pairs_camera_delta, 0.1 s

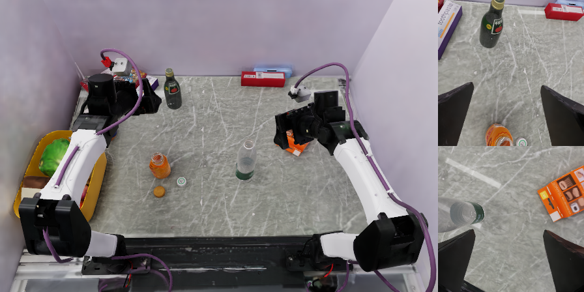R 210 -35 906, -40 -15 90, 88 -34 33, 86. L -224 -142 904, 31 -52 80, 94 3 -34, 86. Camera 961, 2 -53 -85

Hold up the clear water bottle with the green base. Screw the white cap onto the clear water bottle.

R: position x=-9 y=+4 z=-11 rotation rx=+7.6 ry=-6.1 rz=-1.2 | L: position x=+21 y=+33 z=+2 rotation rx=-4.2 ry=-1.8 rz=+12.9
